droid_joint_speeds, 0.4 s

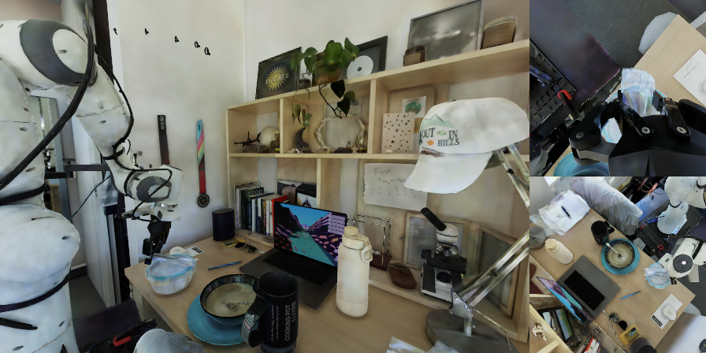R joints 22 -5 18 -154 24 140 61, 265 271 111, -24 11 -96, 66 75 -7, 53. Camera 95 -559 500, 65 75 -12, 75 -66 -1

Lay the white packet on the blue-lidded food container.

[0.01, 0.06, 0.00, -0.02, 0.01, 0.08, -0.02, 0.79]
